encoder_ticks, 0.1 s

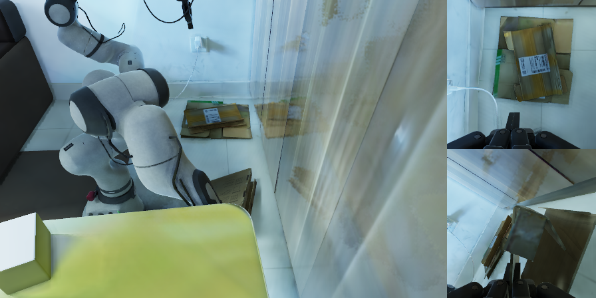R joints -43 25 -7 -131 55 87 -105, 377 -384 148, 28 93 -23, 45 -34 -82, 3. L joints 11 -54 5 -136 3 89 13, 268 364 489, 14 0 -99, 0 -100 0, 1. Camera 340 -1027 985, 4 75 -66, 100 -5 0
1555,2337,1963,562,2675,3037,858,3,2173,1429,2101,503,2079,3063,2201,1

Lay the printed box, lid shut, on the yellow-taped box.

1555,2338,1964,564,2674,3025,864,0,2173,1429,2101,503,2079,3063,2201,0
